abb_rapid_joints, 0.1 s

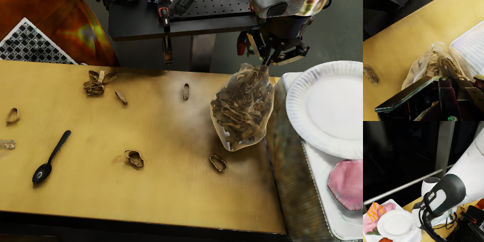R joints 49 35 -30 -130 44 156 17, 495 114 162, 0 1 -100, 58 81 1, 6. Camera 853 -121 596, -46 4 -89, 8 100 1
MoveAbsJ [48.5,34.6,-30.4,-130.3,44.4,155.6,16.9], vmax, fine, tool0;
g_MoveTo 5.7;

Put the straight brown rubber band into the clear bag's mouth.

MoveAbsJ [48.4,36.4,-30.3,-129.2,44.7,155.7,17.0], vmax, fine, tool0;
g_MoveTo 0.0;
